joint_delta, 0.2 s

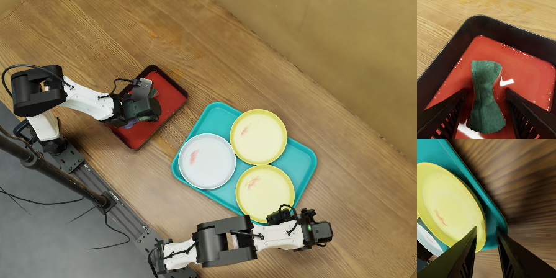R joints -37 117 74 -53 -21 -11, 310 -408 26, 15 33 -93, -40 -84 -36, 29. L joints -33 98 35 -6 -36 -56, 305 164 22, 57 31 -76, 49 -87 1, 65. Camera 67 -370 1301, 22 22 -95, 70 -71 0

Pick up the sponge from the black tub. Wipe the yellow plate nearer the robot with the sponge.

R500500500500500500495 L500500500500500500495
